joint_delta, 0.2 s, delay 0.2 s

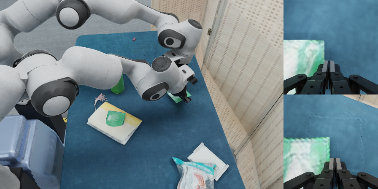R joints 26 57 -2 -77 5 161 -50, 765 96 58, 42 20 -89, 44 -90 1, 1. L joints 9 62 -21 -59 13 106 101, 718 195 54, -23 -10 -97, -44 90 1, 2. Camera 506 -583 932, 5 63 -77, 100 -9 0

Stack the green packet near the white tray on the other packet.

R502448507408502541499499 L520433488379495552483498
